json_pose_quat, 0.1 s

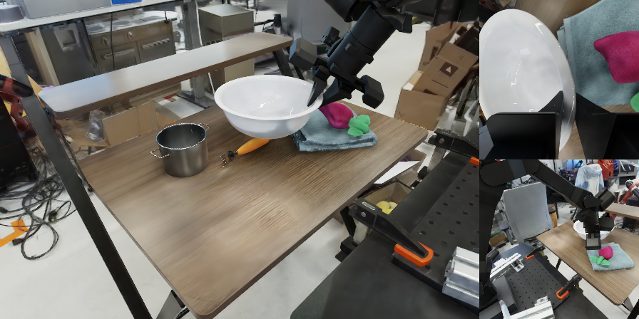R 492 -17 97, 45 22 -86, -62 -61 -48, 7. Camera 138 465 380, 63 -52 -58, -65 -76 -3
{"arm": {"position": [0.492, -0.017, 0.097], "rotation": [0.198, -0.883, 0.392, -0.169], "gripper": 0.007}}

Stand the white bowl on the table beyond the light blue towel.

{"arm": {"position": [0.529, -0.063, 0.092], "rotation": [0.178, -0.842, 0.474, -0.187], "gripper": 0.000}}
